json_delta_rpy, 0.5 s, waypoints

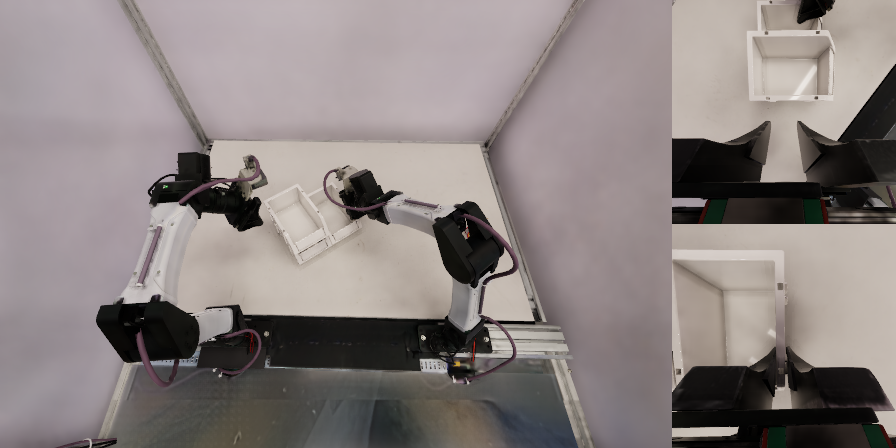R 395 -13 46, 57 40 -72, 58 -81 0, 13. L 274 244 199, 40 -59 -70, -82 -57 1, 44. Camera -122 17 842, 50 2 -87, 2 -100 -1

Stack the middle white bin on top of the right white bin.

{"right": {"position": {"x": 1.2, "y": -2.6, "z": 69.4}, "rotation": {"roll": -0.1, "pitch": -0.2, "yaw": -0.8}, "grip": 0.00}, "left": {"position": {"x": -0.2, "y": -0.3, "z": 0.3}, "rotation": {"roll": -0.1, "pitch": 0.1, "yaw": -0.1}}}
